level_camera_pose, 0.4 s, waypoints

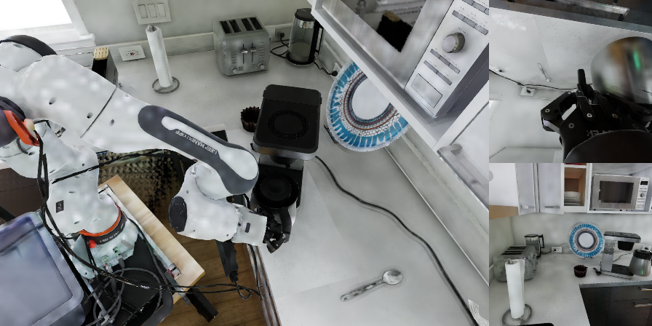R 109 722 322, 70 68 20, -32 5 95, 18. Camera 873, 0 79 62, 100 0 0
R527680331570568520468505595018

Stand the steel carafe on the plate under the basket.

R528680333570569520468506594000
